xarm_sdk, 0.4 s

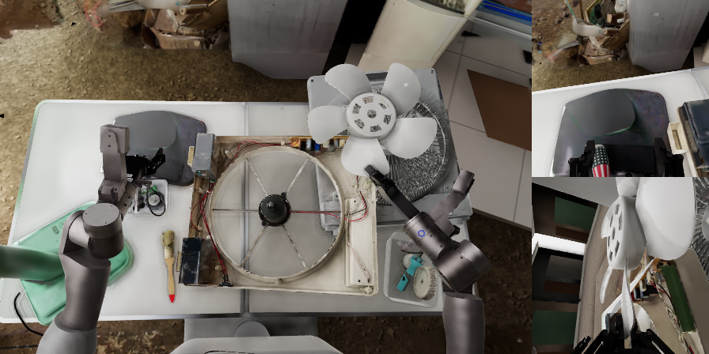R 410 -256 216, 82 53 -24, -5 -34 -94, 6. L 474 254 169, 81 -7 -58, -11 -99 -4, 70. Camera 158 3 979, 30 -4 -95, -1 -100 4
right.set_servo_cartesian([409.7, -256.3, 216.1, -104.1, -14.7, -53.6])
right.set_gripper_position(69)
left.set_servo_cartesian([473.9, 254.2, 169.2, -176.3, -54.2, -9.5])
left.set_gripper_position(850)

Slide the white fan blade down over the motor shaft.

right.set_servo_cartesian([360.9, -211.6, 225.0, -105.5, -14.1, -43.0])
right.set_gripper_position(0)
